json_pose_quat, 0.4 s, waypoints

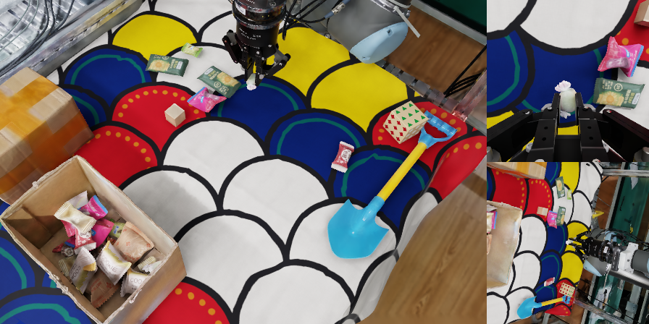R 314 18 107, 0 0 -100, 17 -99 0, 20. Camera 784 327 744, -41 -28 -87, -62 79 4
{"arm": {"position": [0.314, 0.018, 0.107], "rotation": [0.002, -0.996, -0.086, 0.002], "gripper": 0.020}}

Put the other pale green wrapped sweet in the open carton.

{"arm": {"position": [0.371, 0.019, 0.181], "rotation": [0.000, -0.996, -0.086, -0.016], "gripper": 0.018}}
